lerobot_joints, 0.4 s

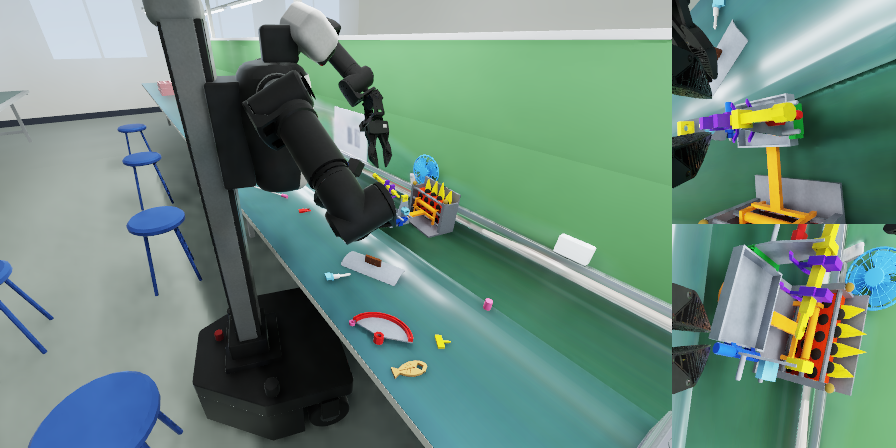R joints 146 -123 -87 -138 -54 9 -67, 323 -68 120, 80 25 -54, 36 -93 10, 10. L joints 42 137 26 -118 -103 -11 29, 394 107 234, -1 -53 -85, 100 1 -1, 29. Camera -78 -940 647, 23 83 -51, 96 -27 0
{"right_j1.pos": 146.3, "right_j2.pos": -122.9, "right_j3.pos": -87.2, "right_j4.pos": -138.2, "right_j5.pos": -54.0, "right_j6.pos": 9.2, "right_j7.pos": -67.0, "right_grip.pos": 11, "left_j1.pos": 42.1, "left_j2.pos": 136.6, "left_j3.pos": 26.4, "left_j4.pos": -117.7, "left_j5.pos": -103.3, "left_j6.pos": -11.3, "left_j7.pos": 29.2, "left_grip.pos": 31}

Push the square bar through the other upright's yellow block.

{"right_j1.pos": 146.3, "right_j2.pos": -122.9, "right_j3.pos": -87.2, "right_j4.pos": -138.2, "right_j5.pos": -54.0, "right_j6.pos": 9.2, "right_j7.pos": -67.0, "right_grip.pos": 12, "left_j1.pos": 38.4, "left_j2.pos": 128.9, "left_j3.pos": 21.8, "left_j4.pos": -119.0, "left_j5.pos": -110.6, "left_j6.pos": -8.9, "left_j7.pos": 35.9, "left_grip.pos": 30}
